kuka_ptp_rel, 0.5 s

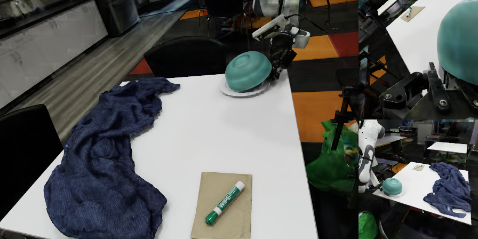R joints -20 62 -40 -99 70 71 41, 389 -238 40, 21 91 -37, 75 -39 -53, 14. Camera 433 530 465, 34 -74 -59, -94 -26 -22

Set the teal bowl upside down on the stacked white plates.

PTP_REL {A1 1.66, A2 -0.41, A3 -3.03, A4 -2.06, A5 -1.08, A6 0.66, A7 6.84}
GRIP(14.4)
